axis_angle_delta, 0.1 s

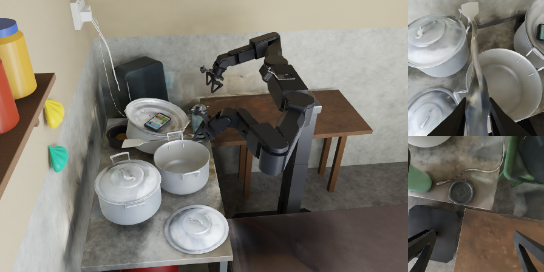R 295 -463 210, 41 8 -91, 18 -98 0, 100. L 429 211 330, 72 -22 -66, -30 -95 -1, 28. Camera 525 1575 1268, -8 -82 -56, -100 9 0

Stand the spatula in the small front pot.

right position: 0.0 0.0 0.0; rotation: 0.34 0.49 -0.80 0.1; gripper: 10.0
left position: -3.1 1.1 1.3; rotation: 0.13 0.42 -0.90 7.6; gripper: 0.0
